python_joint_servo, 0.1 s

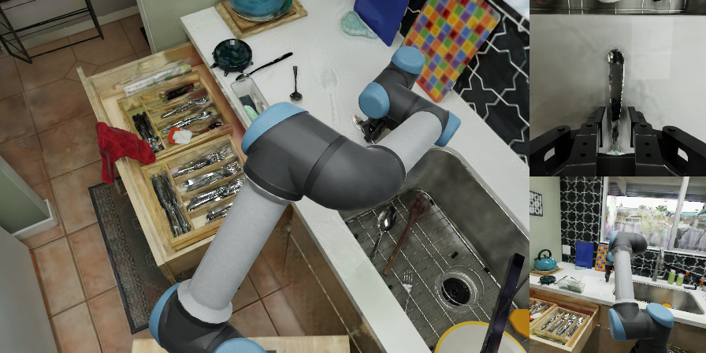R joints -221 -44 71 -112 -88 113, 651 -368 28, -4 9 -99, -43 90 10, 21. Camera -91 -41 1058, 51 -1 -86, -2 -100 0
arm.servo_j([-3.850, -0.762, 1.232, -1.946, -1.532, 1.981])
arm.gripper.move(0.021)

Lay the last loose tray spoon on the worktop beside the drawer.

arm.servo_j([-3.850, -0.772, 1.228, -1.938, -1.532, 1.981])
